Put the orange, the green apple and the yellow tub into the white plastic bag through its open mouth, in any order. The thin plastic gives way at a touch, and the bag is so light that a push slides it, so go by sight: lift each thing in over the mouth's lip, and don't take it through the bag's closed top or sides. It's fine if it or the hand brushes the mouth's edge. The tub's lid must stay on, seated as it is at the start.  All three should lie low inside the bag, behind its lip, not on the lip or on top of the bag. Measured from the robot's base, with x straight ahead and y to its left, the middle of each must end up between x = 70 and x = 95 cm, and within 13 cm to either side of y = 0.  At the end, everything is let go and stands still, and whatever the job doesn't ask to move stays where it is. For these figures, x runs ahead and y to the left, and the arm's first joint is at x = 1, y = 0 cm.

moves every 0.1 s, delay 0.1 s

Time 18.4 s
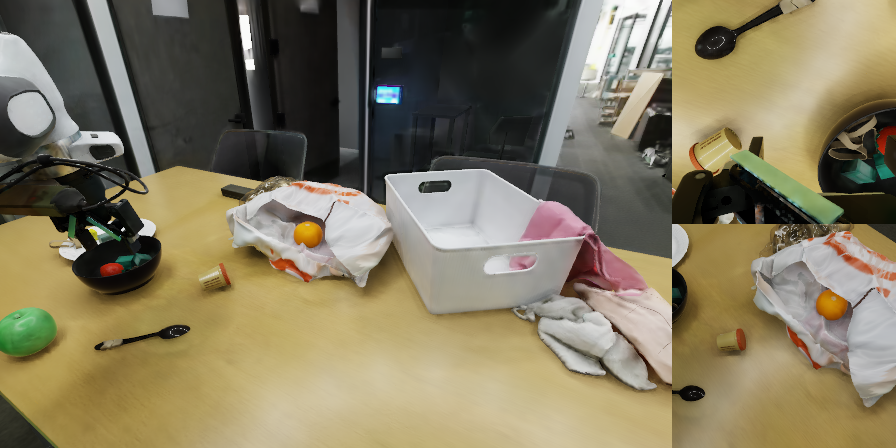C528 R397582376505599516401502516088e411480254

R472499477493494500500
R471499477493494500500
R470499477493495500500
R464499475492494501500
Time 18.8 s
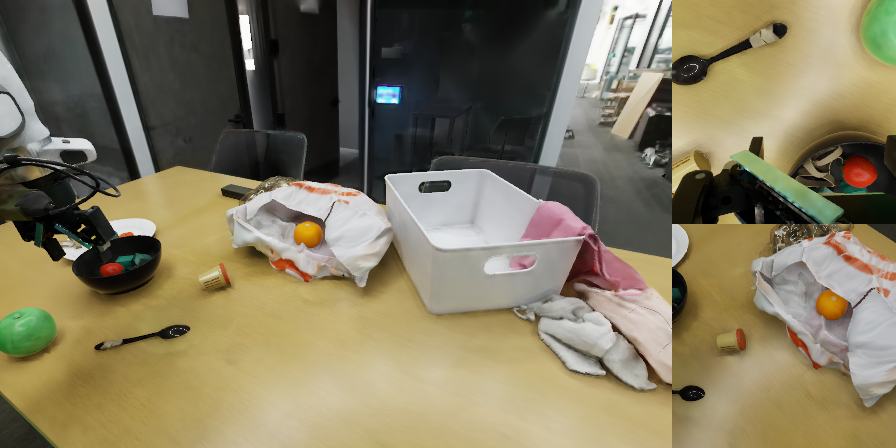C528 R387583370502599511401501511088e410480253

R472498480493495501500
R470498480494496500500
R469499480494497500500
R466501479494497500500
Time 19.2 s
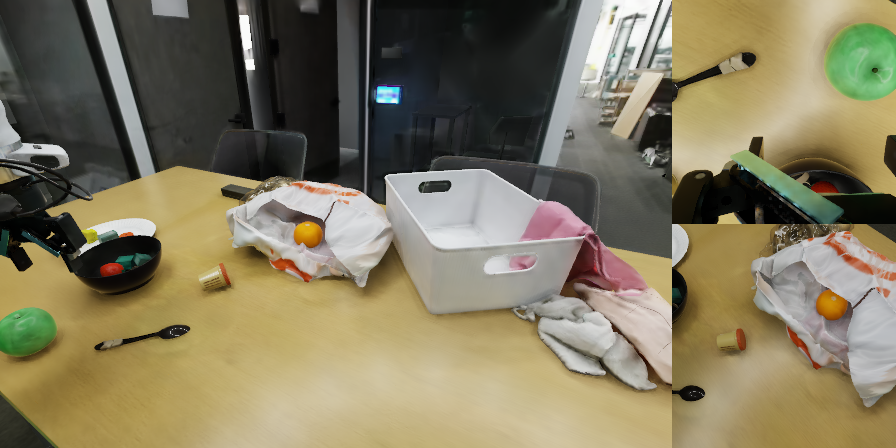C528 R377584364500600506400500505088e409480252

R471501482495498500500
R477506486496499499500
R483510489496501499500
R487513491496501499500
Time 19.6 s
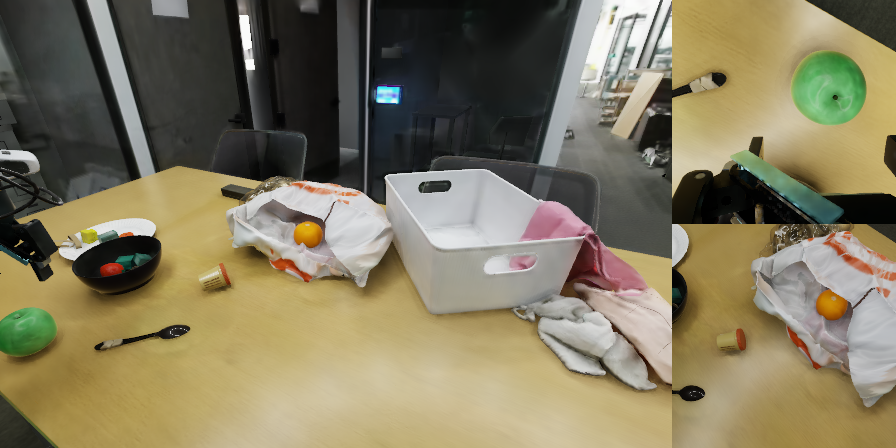C528 R368585359500600503400500502088e409480252

R489514492497501499500
R491512494
R492511495
R493510496
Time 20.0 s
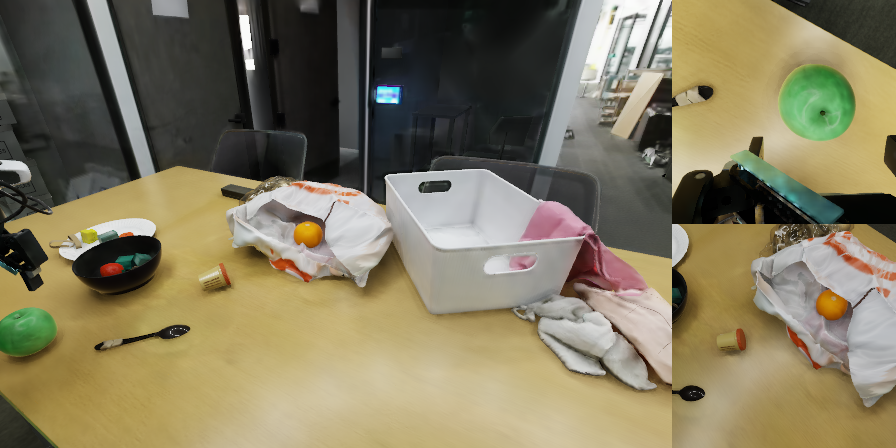C528 R364588357500600500400500502088e408480253

R493509497
R493509497
R494509498
R496507498
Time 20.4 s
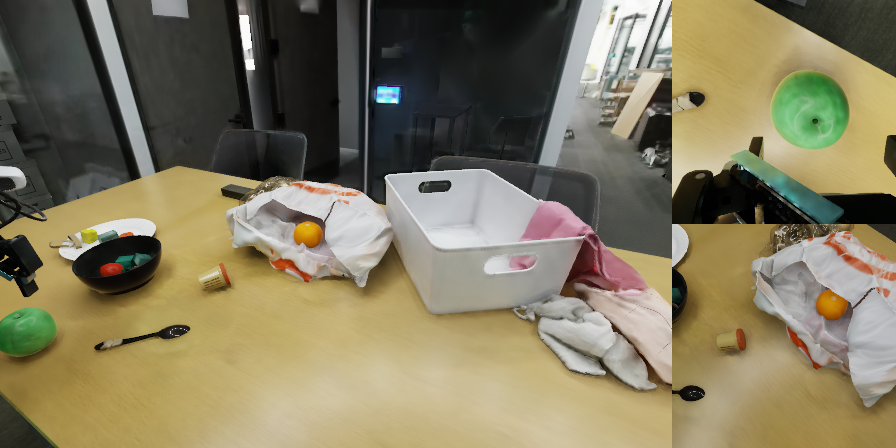C528 R362590356500600500400500502088e408480254

R498505499
R499504500
R499503500
R500503500
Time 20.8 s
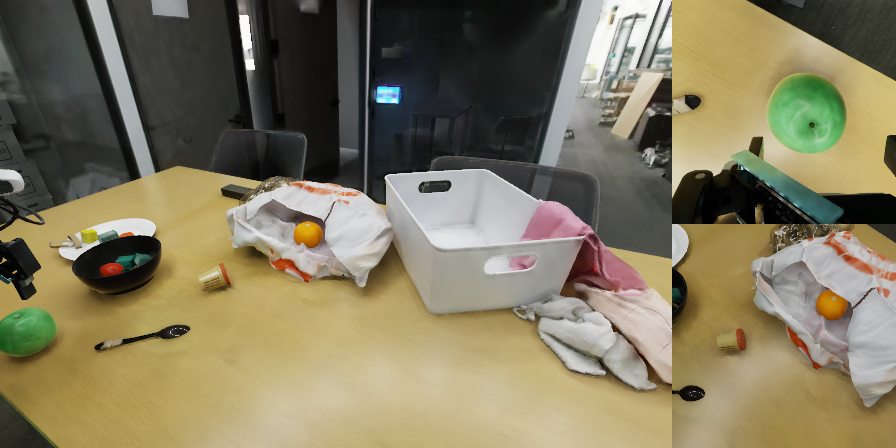C528 R362591355500600500400500502088e408480255

R500502500
R501502501
R501501501
R502500502
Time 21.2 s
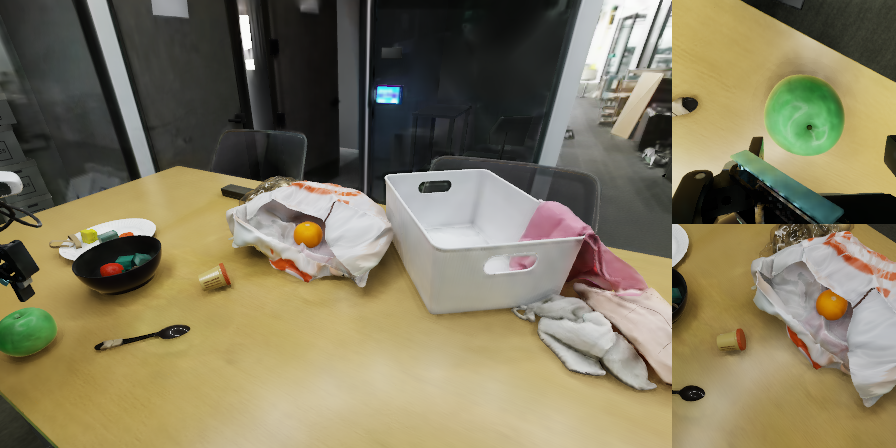C528 R361592355500600500400500503088e408480255

R503500502
R503500502
R503500502
R502500501
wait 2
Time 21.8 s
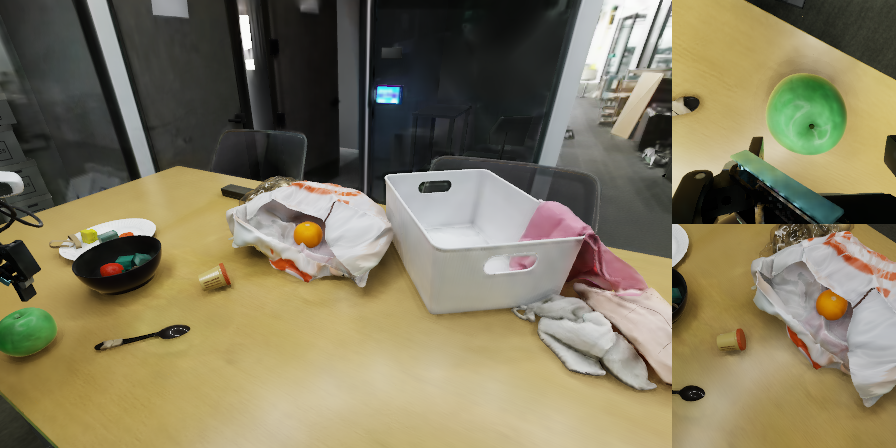C528 R361592355500600500400500503088e408480255

hold
R502511500
R504522499
R504533498
R503536498
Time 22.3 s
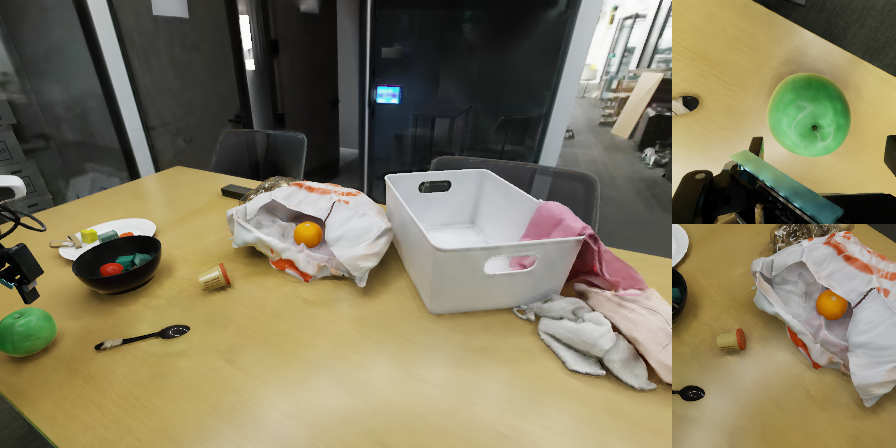C528 R362595355501600501400501503088e408480256

R502534498
R501523499
R500518500
R500514500
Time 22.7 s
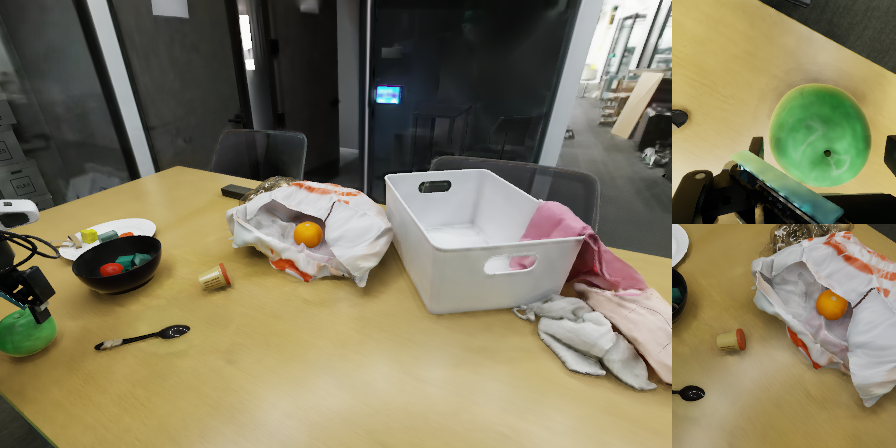C528 R363604355501600500400501503088e408480261

R500513500
R501512499
R501511499
R501510499
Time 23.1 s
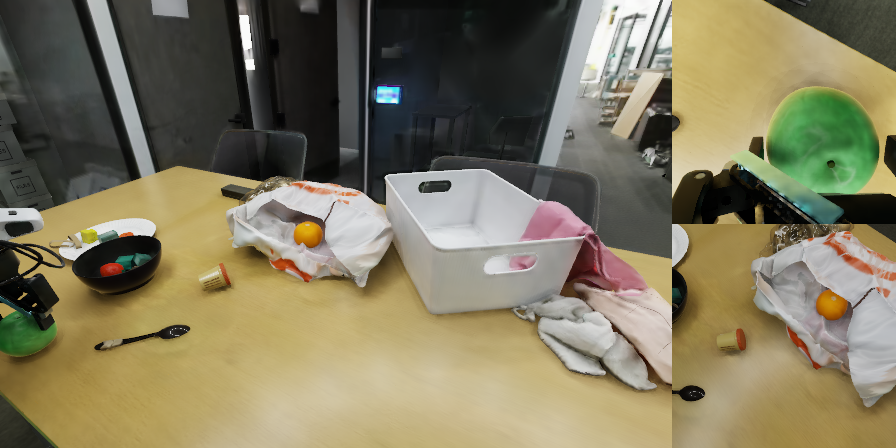C528 R363608355501600500400501503088e408481264

R501510499
R501510499
R501508499
R501506499
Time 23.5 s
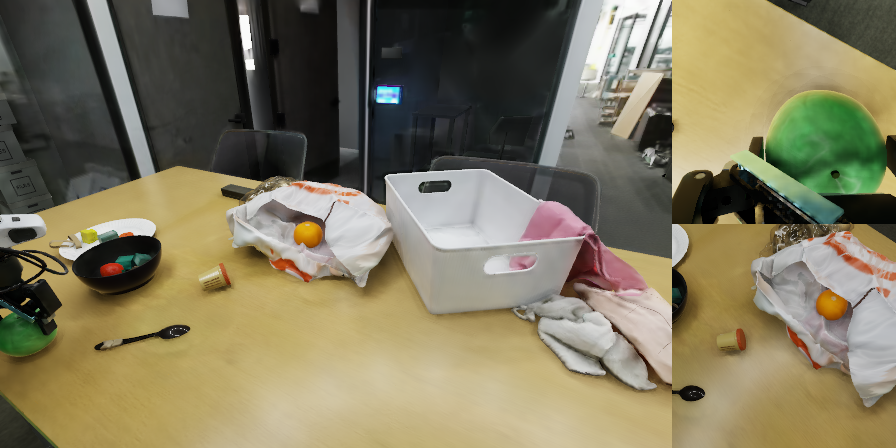C528 R363611355501600500400501503088e408481266

R501503500
R501501500500500500460
R501501499500500500460
R501500499500500500460
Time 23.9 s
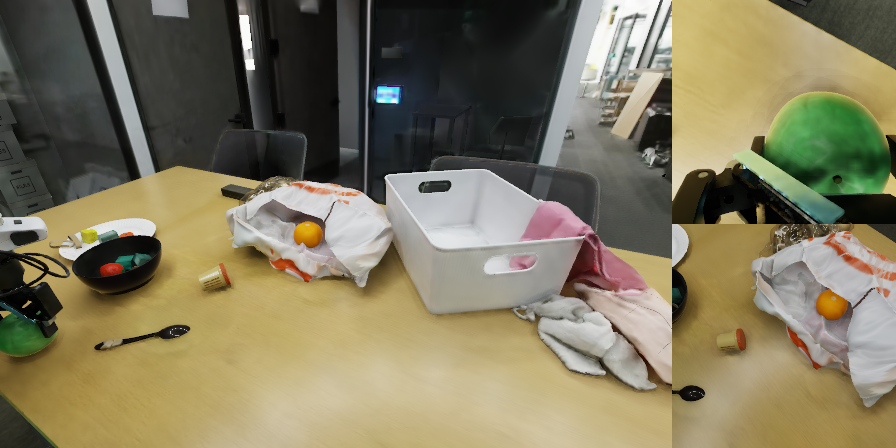C528 R363612355500600500400500503082e408481267

R501500499500500500460
R501500499500500500460
R501500499500500500460
R501500499500500500460
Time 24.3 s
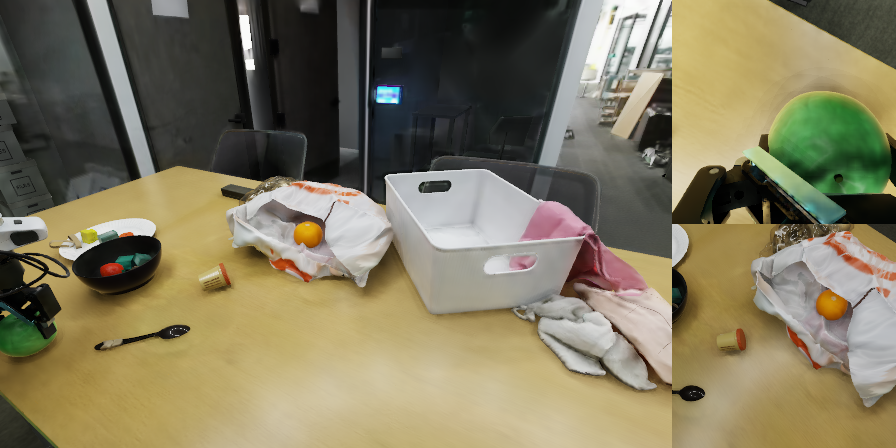C528 R363612355500600500400500503077e408481266

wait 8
R501483499
R501466499
R501444499500501500490
R500425499501501500490
R507416505503502501490
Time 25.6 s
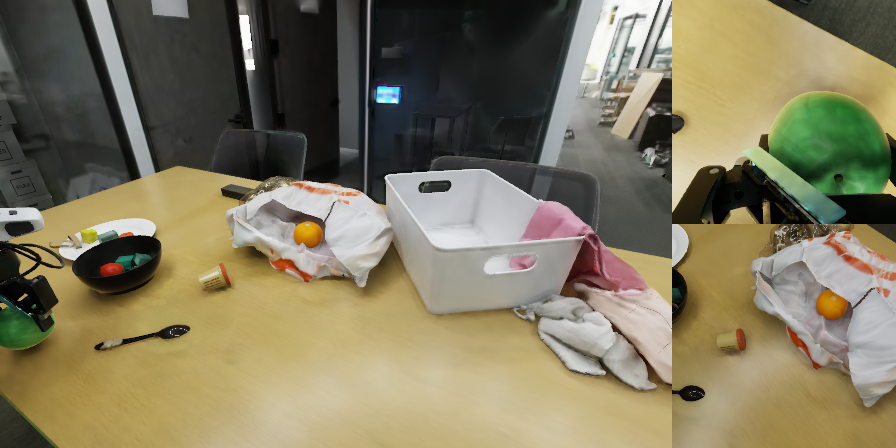C528 R363605355501600501400501504077e408481261

R514415509505504501490
R523434514505504501490
R529453518504504502490
R532468521503504502490
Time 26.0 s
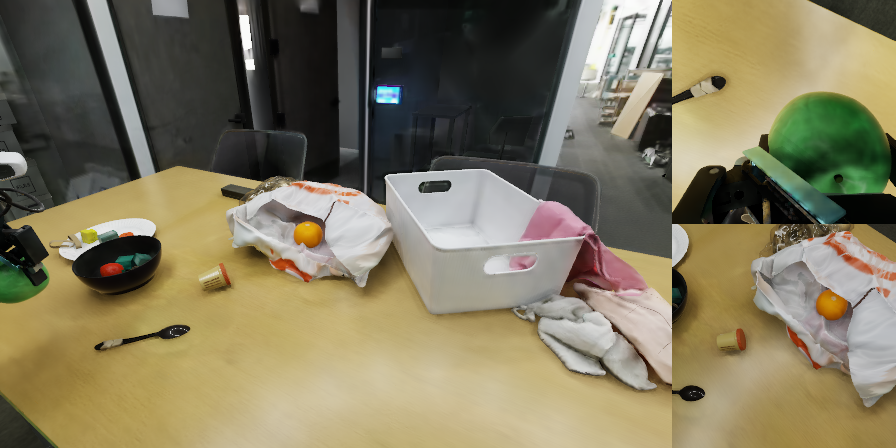C528 R369583360503600509401502510077e408480249

R523481515501502502490
R524487518501502502490
R526489522503502501490
R531489527505503501490
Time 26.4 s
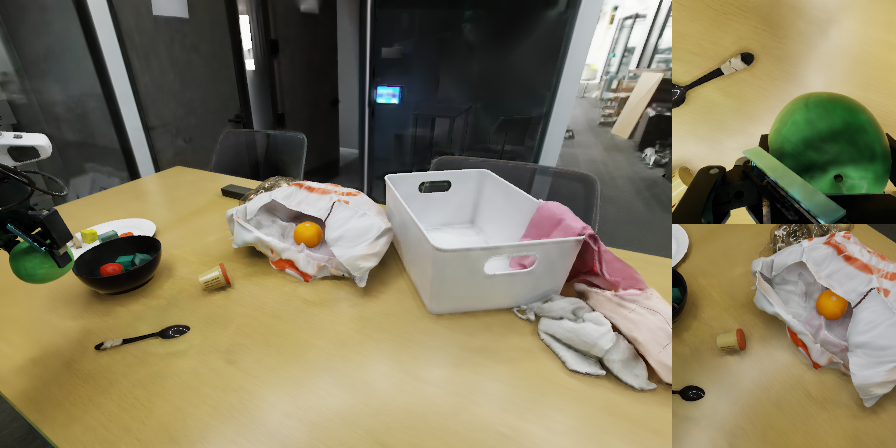C528 R378579364503599512401501516077e409480246

R525490524504501500490
R527491525504501500490
R529492527505502500490
R533493532506502500490
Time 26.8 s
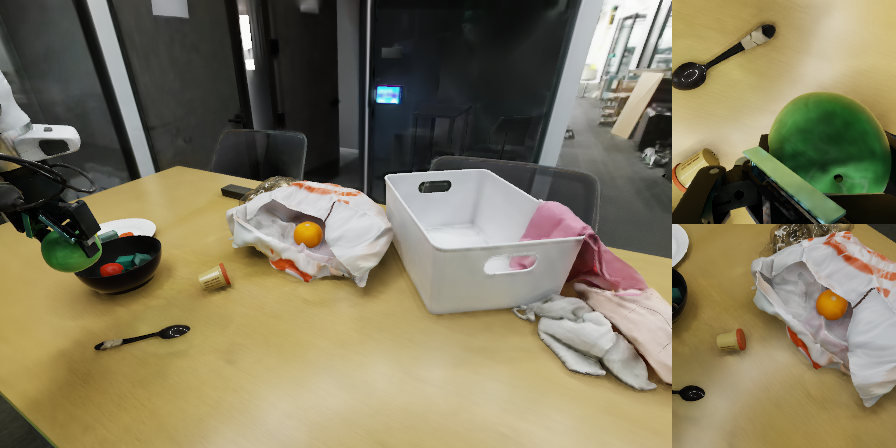C528 R387577370503599517402499521077e409480247

R526495526504501500490
R527497527504501500490
R529496529505502500490
R534495533506502500490
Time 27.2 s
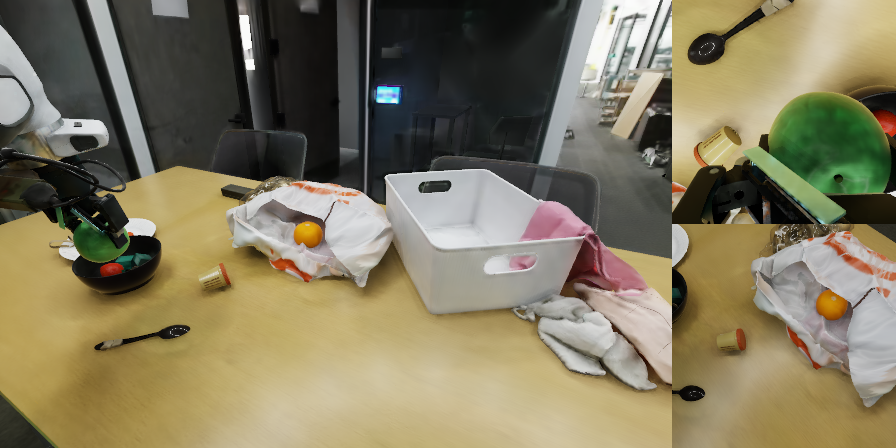C528 R397576377504597522403498526077e410480249

R526495528504501500490
R528495529504501500490
R529495532504502499490
R534494536505503499490
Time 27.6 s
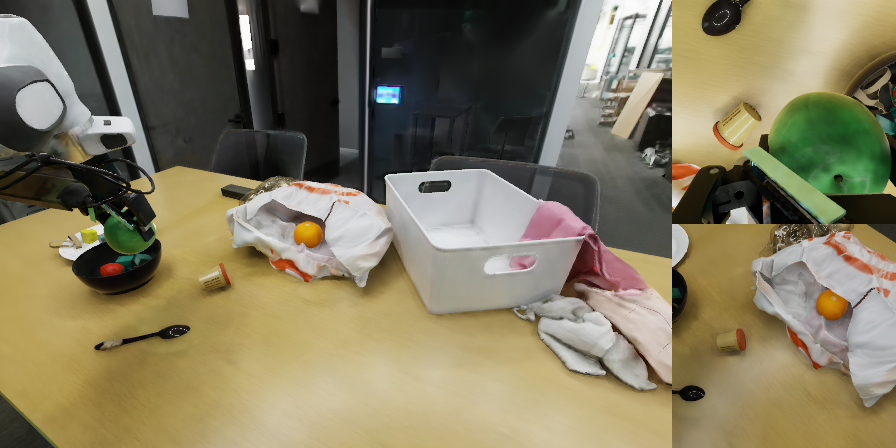C528 R406576383505596527405497530077e411480251

R527495530504502500490
R528495532504502500490
R530495533505502500490
R535494537505503499490
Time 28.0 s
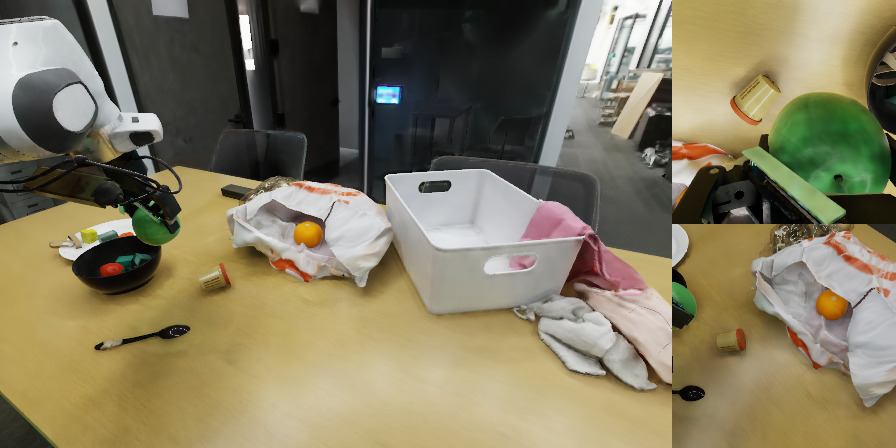C528 R415575389507595532406495534077e412480255

R528495531504502499490
R529496532504503500490
R531496534505503500490
R536495537506504500490
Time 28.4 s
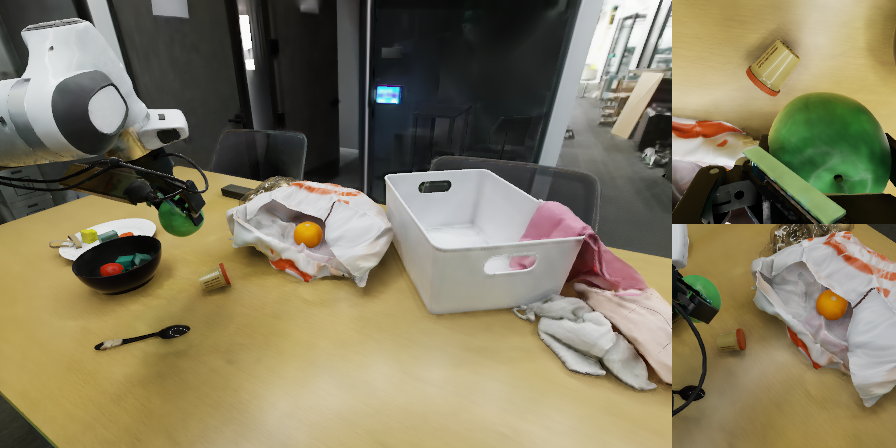C528 R425574396509593536408494538077e414480260

R529496532504503499490
R530496533504503499490
R531496535505504500490
R536495538506505500490
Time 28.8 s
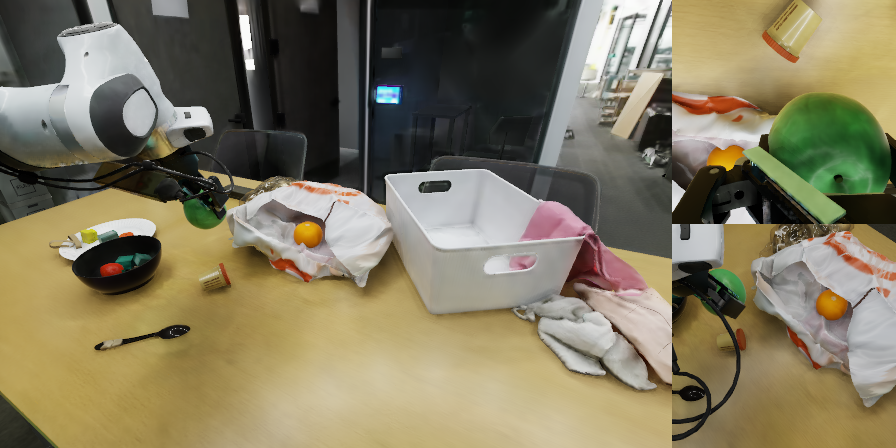C528 R434574402511591541409492541077e417480264

R530496532504504500490
R531498533504504500490
R532498535505505500490
R537498539506505500490
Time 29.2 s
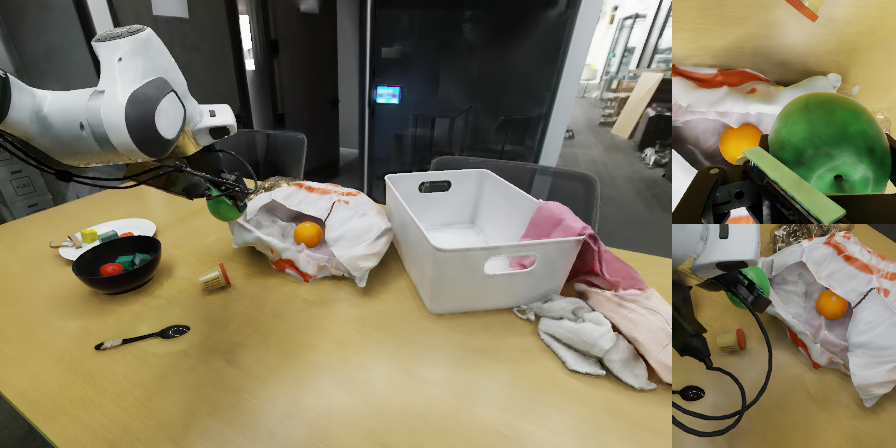C528 R444573409513588545411490545077e420482270

R530499533504504500490
R529507534503503500490
R528514536503503499490
R530520540503503499490
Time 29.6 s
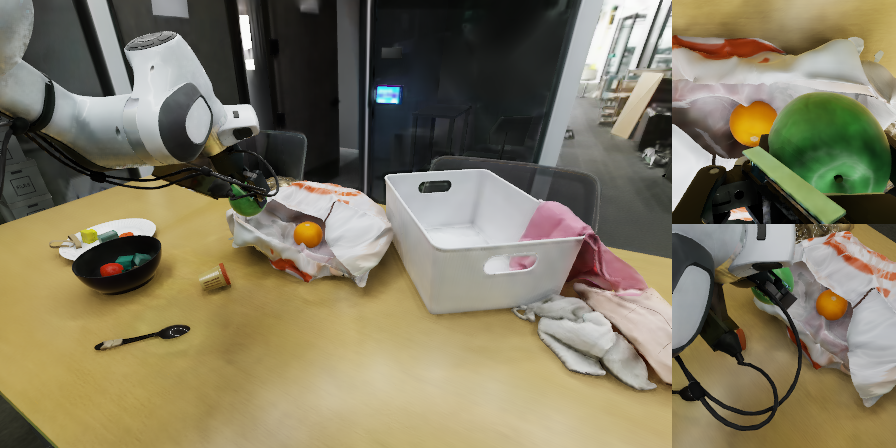C528 R453574416515586548413488548077e423483276

R523517534502502500490
R518524532
R514530531501501500490
R512537531
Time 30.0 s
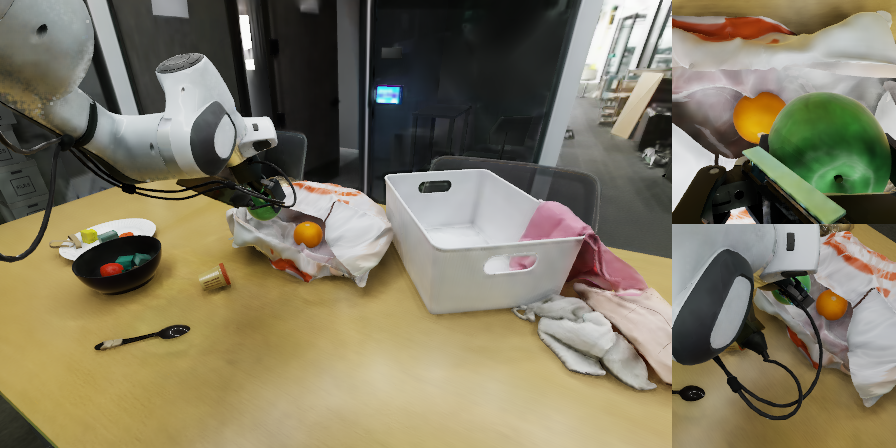C528 R459580422515586549414487549077e427487283

R509530527
R507533526
R504533525
R502532524
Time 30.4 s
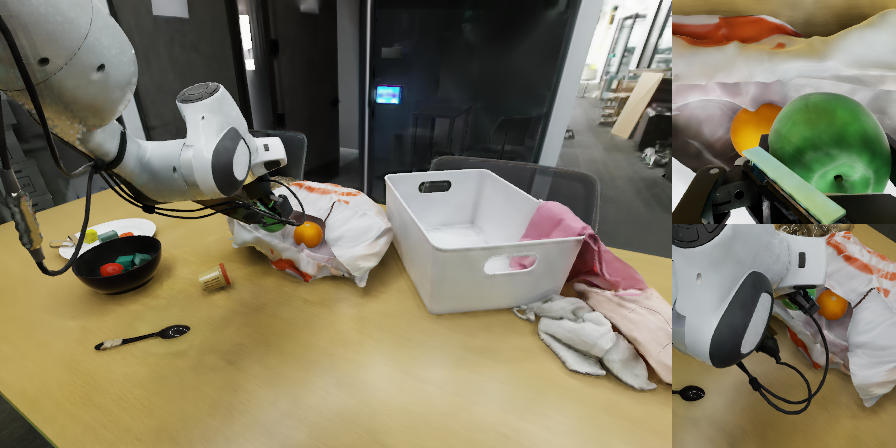C528 R461590426515586549414487550077e430491291

R501526521
R501522520
R502518519
R502516518
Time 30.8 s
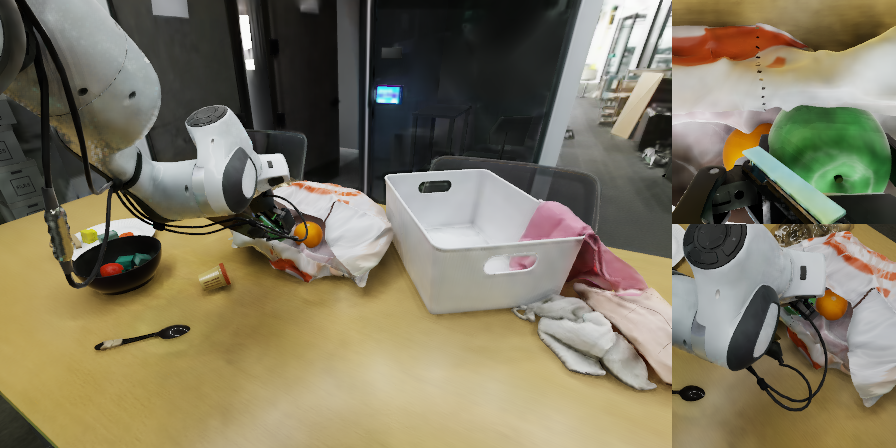C528 R461599429515586549414486550077e432495296

R502514517
R502513516
R502509514
R502508514
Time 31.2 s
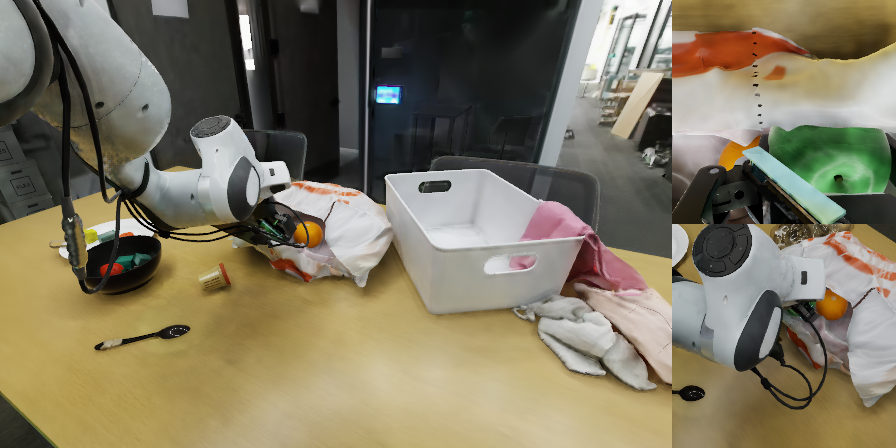C528 R461603430515586550414486550077e433497299

R502508514
R501509514
R501509514
R501507513
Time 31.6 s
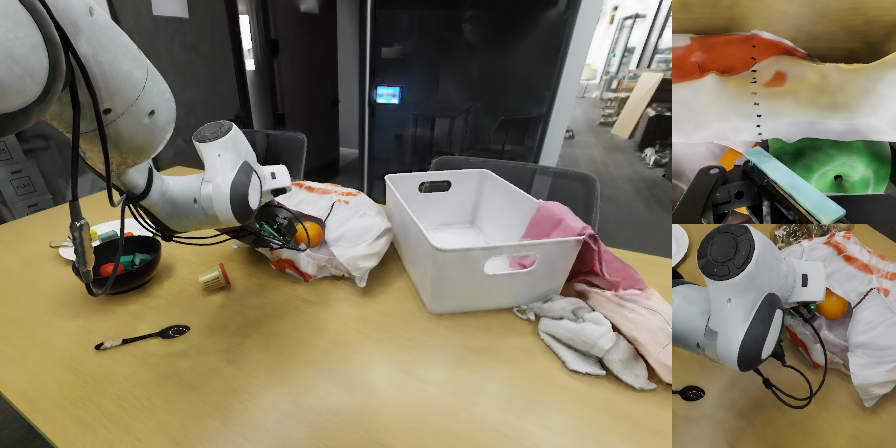C528 R462605431515586550414486550077e433498300

R501504512
R502502511
R502501511
R501501509501500498514
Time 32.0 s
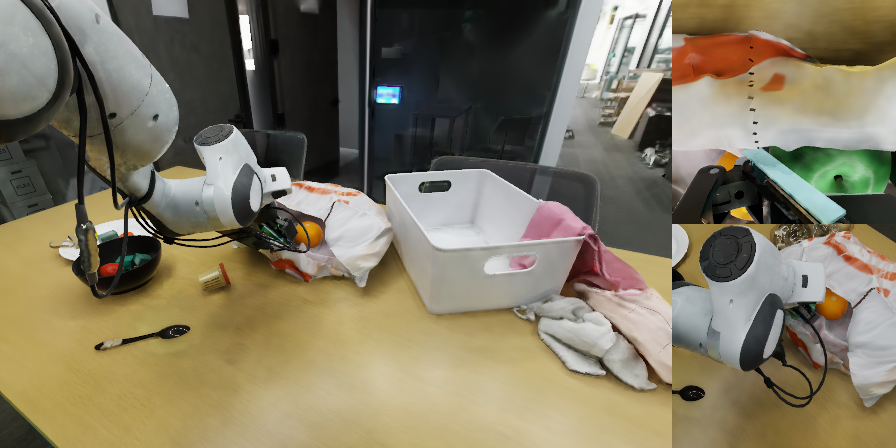C528 R462606432515585550414486550077e433499302

R500502507500500499511
R500502503500500500511
R501501501500500500506
hold
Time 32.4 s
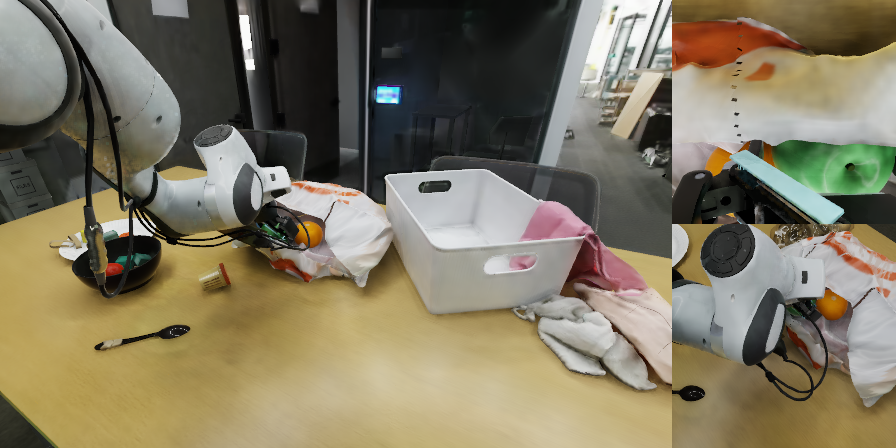C528 R462607435516585550414487550088e432500303

R501500498
R500500498
R500500498
R500500498
R500500498
R500500498
R500500498
R500500498
R500500498
R500500498
R500500498
R500500498
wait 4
R499498499
R499498499
R499498499
R498485494
R498471489
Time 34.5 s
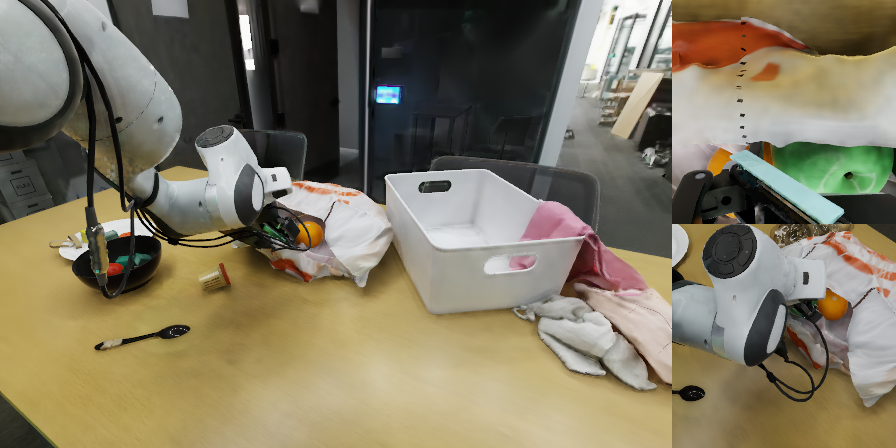C528 R462607434516585550414487550088e432500303

R496452482
R495439475
R491433467495504501500
R488432461493509503500
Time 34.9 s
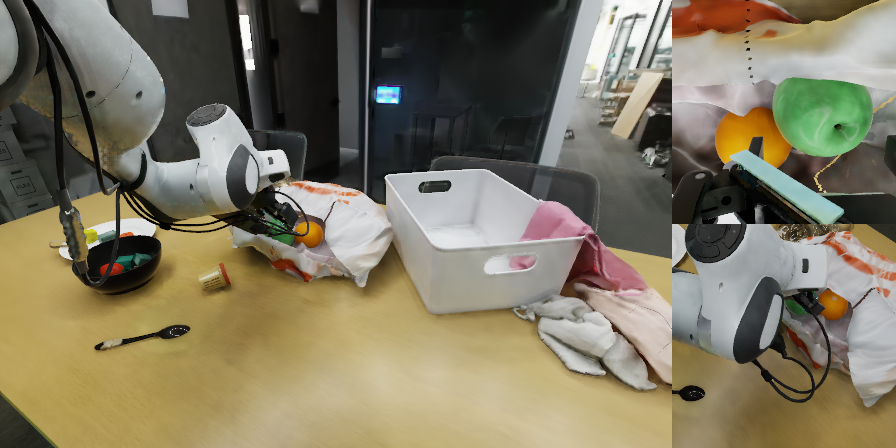C528 R462594432517584552415487550088e431495296

R479447458491512504500
R471463457491515506500
R466477460491515506500
R464493462491516506495
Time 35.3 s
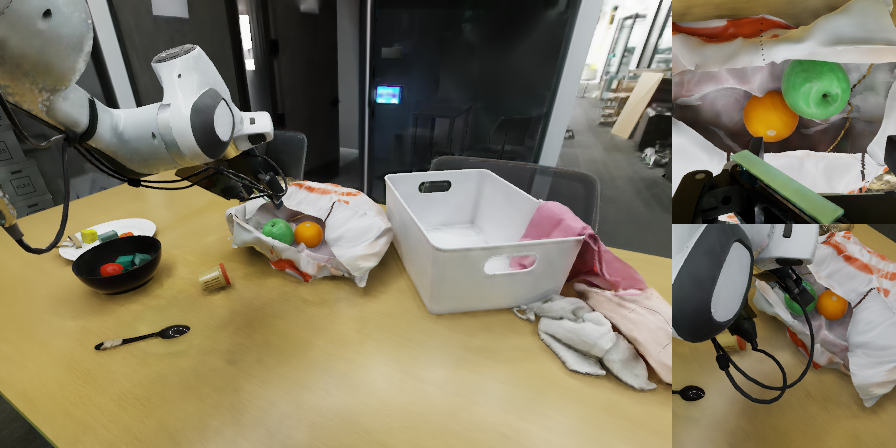C528 R458577421521588543421489560088e426486283

R464502464491516505495
R464508465491516504500
R464511466491516504500
R464512467491516503500
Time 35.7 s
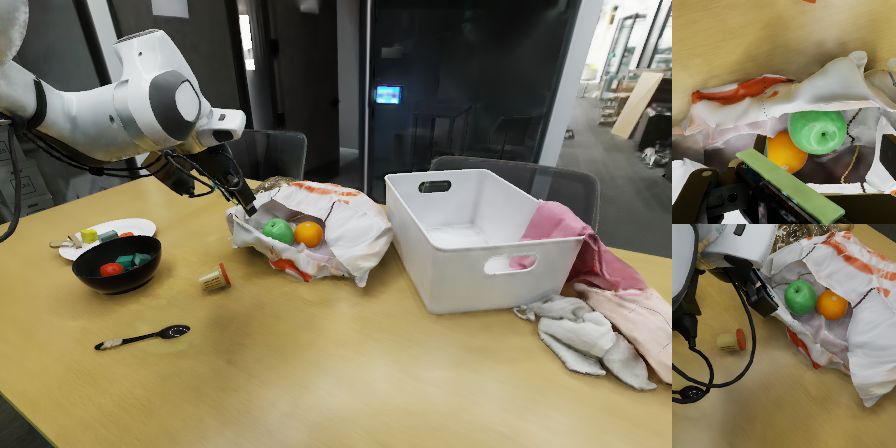C528 R447577410521592532432491572083e422484277

R465511468491516503500
R466513468492516503500
R467515469492516503500
R469515471492515502500
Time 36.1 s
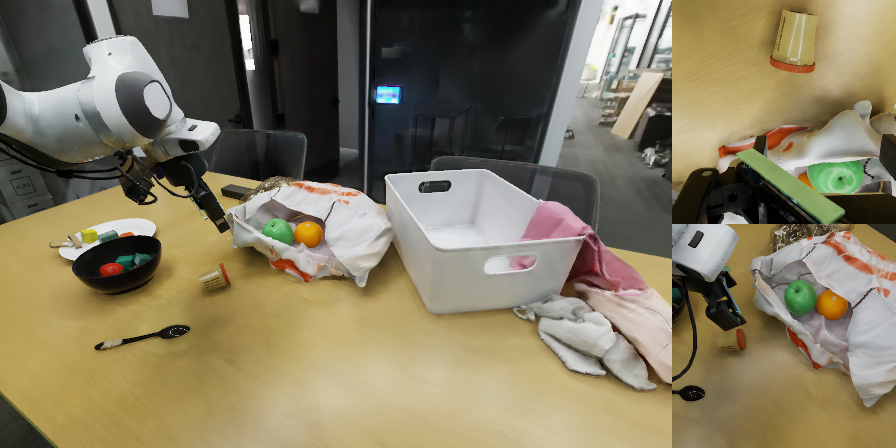C528 R437581401522595520444495583083e419483274

R476511478494511502500
R484514486496508501500
R491516491498505501500
R494517493498504501500
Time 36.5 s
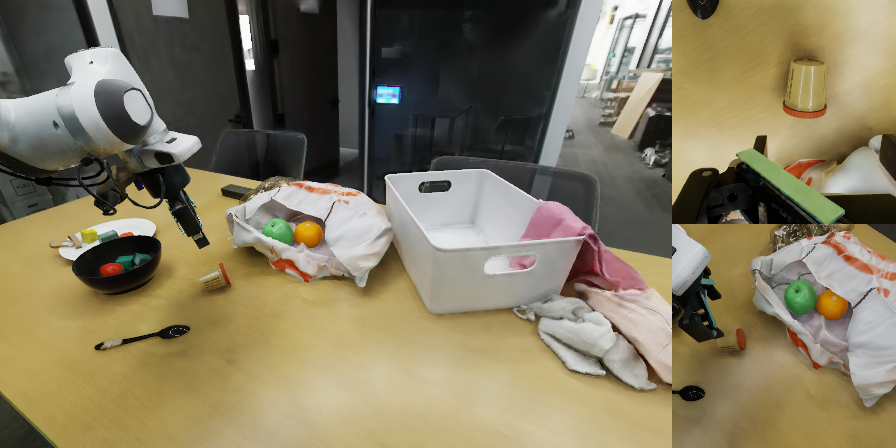C528 R431586394522597513452499588083e418482273

R495516497499503501500
R494514501
R494513504
R494513505
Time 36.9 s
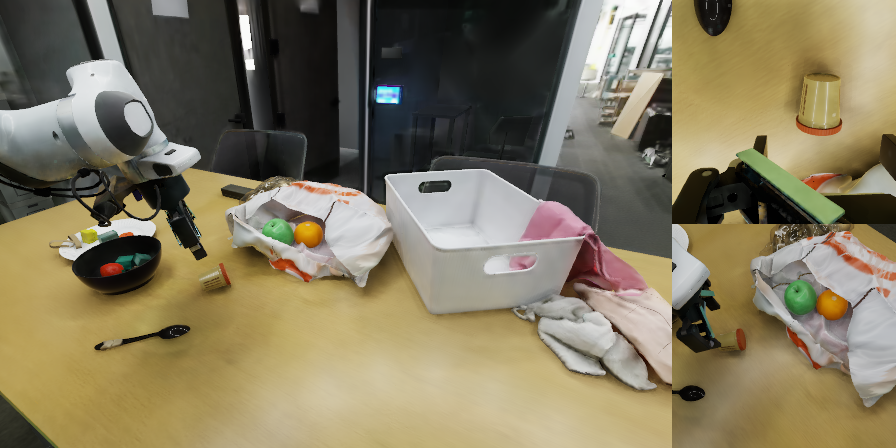C528 R430590391522597510455501589083e418482273

R494513506500502500500
R494513506
R494512507
R495509508
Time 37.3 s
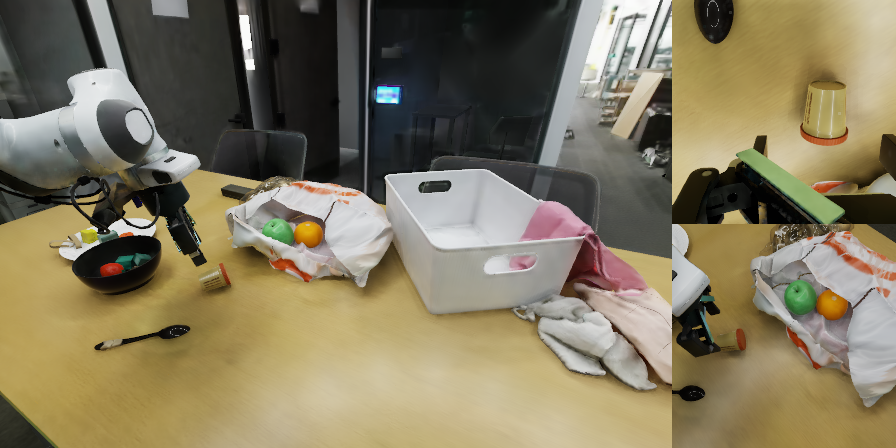C528 R430593390522597509456501590083e418483274

R495506509
R495504509
R496503509
R496503509
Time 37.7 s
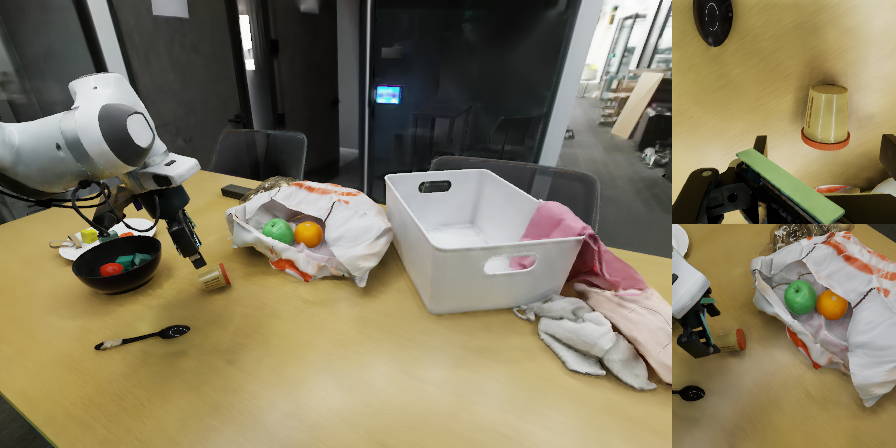C528 R430594390522597509456502590083e418483275

R496503508
R498502507
R499500506
R501499504
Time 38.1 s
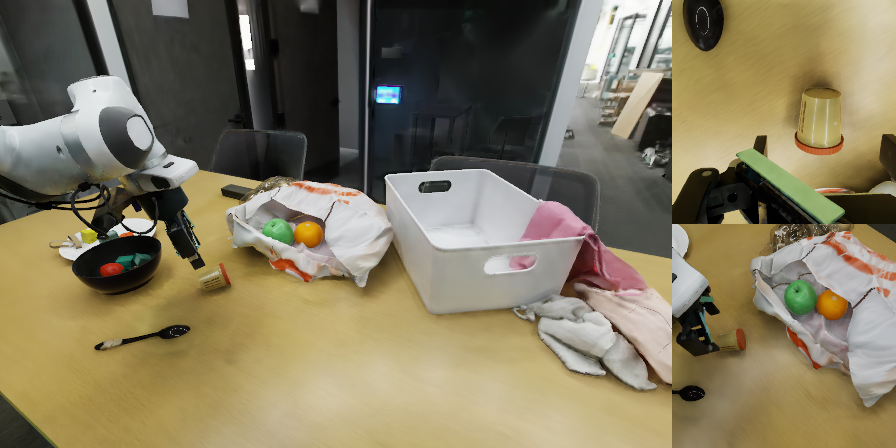C528 R428595391522597510456501590083e418483276

R501499502
hold
hold
R501499498
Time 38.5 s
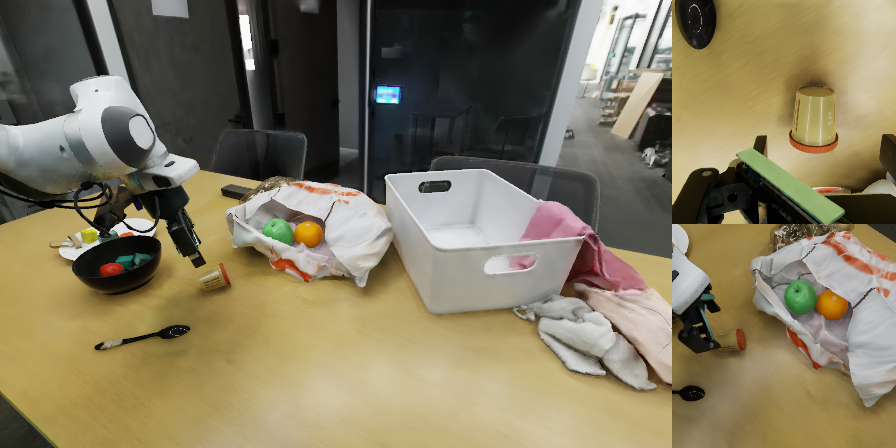C528 R428595392522597510456500590083e418483277

R501500498
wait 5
R500514501500499500492
R500526503500498500492
R500529504500498500494
R501532505
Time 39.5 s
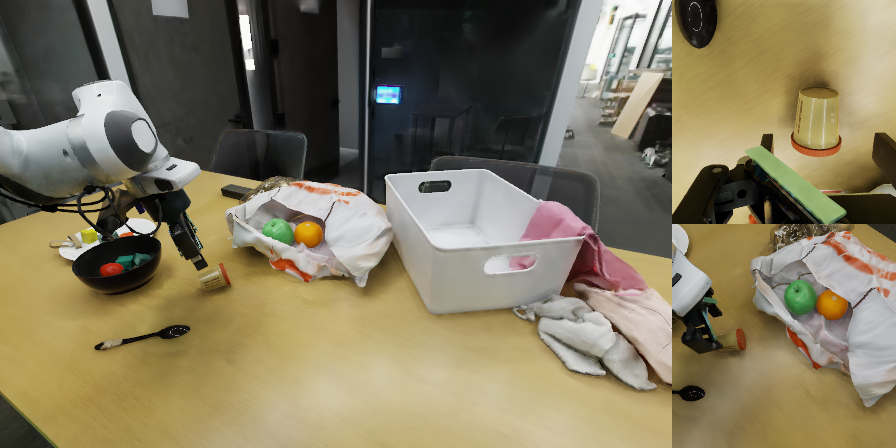C528 R429598392523597510455501589075e419484278

R502529505
R503525505
R503521504
R502517504
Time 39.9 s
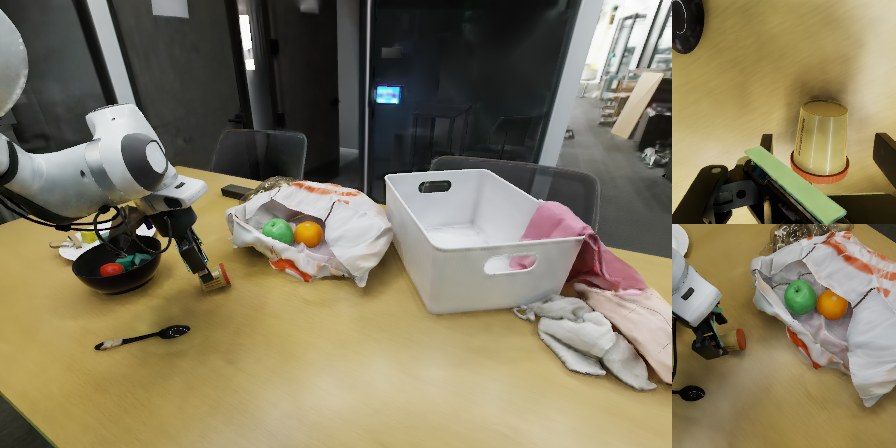C528 R430606393523597509455502589075e420486283

R500512503
R500510503502500501495
R500509503502500501495
R501510503
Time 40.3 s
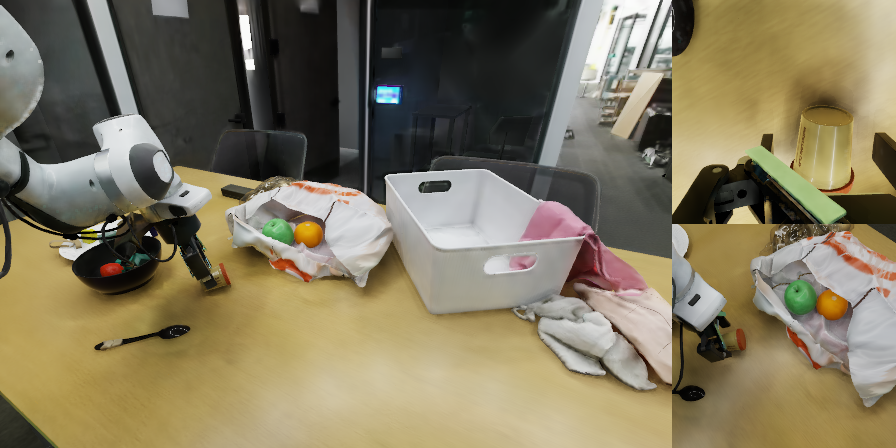C528 R430610394523597509455502589072e420487285

R501511503
R501511503
R500508502
R500505502
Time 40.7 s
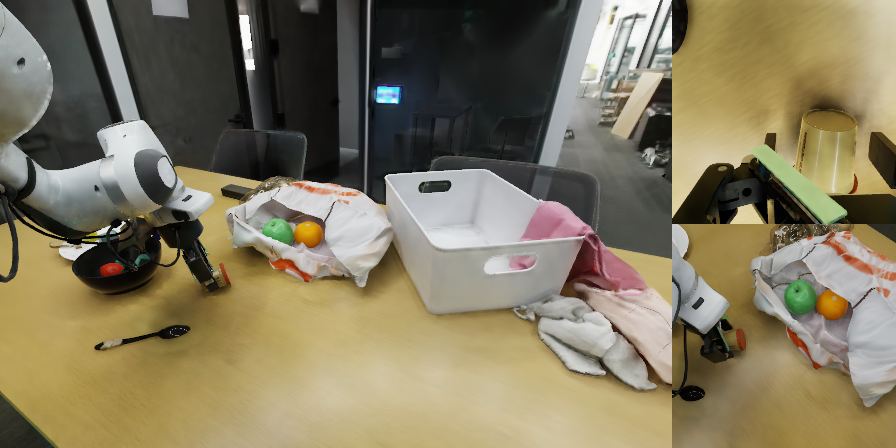C528 R431612394523597509454502589070e420488287

R499503502502500501460
R499501502502500501460
R499501502502500501460
R499501502502500501460
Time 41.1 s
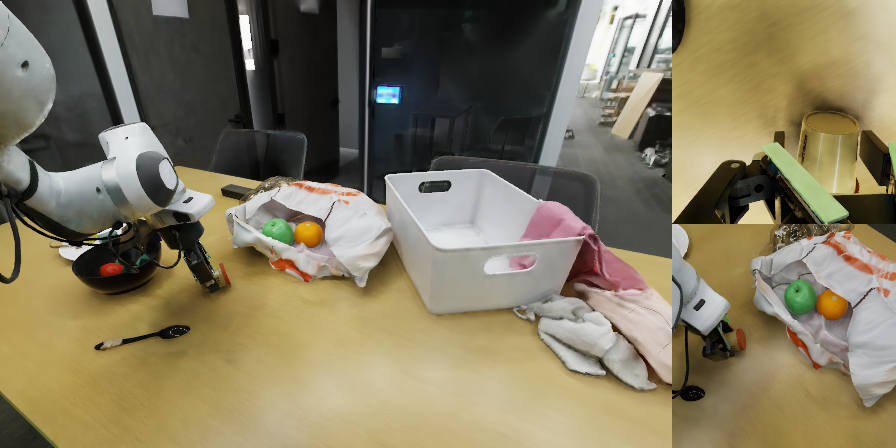C528 R431613394522597509454502589054e421488287

R499502501502501501460
R500502499501501501460
R500502499501500501461
R500502498500500500461
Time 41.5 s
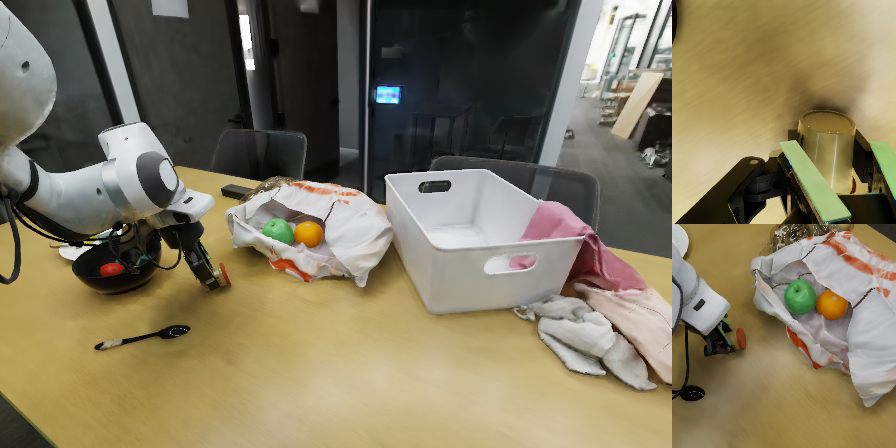C528 R431613395522597511455500589040e421488287

R500502498
R500502497
R500502497
R500502497
R500502497
R500502497
R500502497
R500502497
R500502497
R500502497
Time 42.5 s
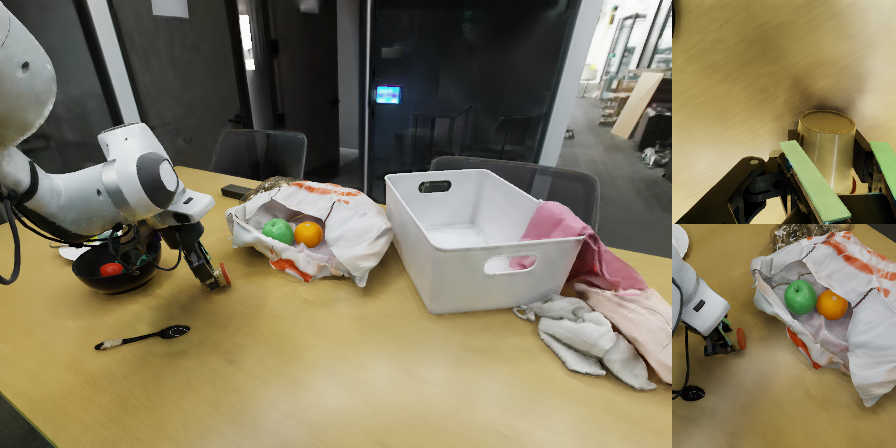C528 R431613395522597511455500589040e421488287

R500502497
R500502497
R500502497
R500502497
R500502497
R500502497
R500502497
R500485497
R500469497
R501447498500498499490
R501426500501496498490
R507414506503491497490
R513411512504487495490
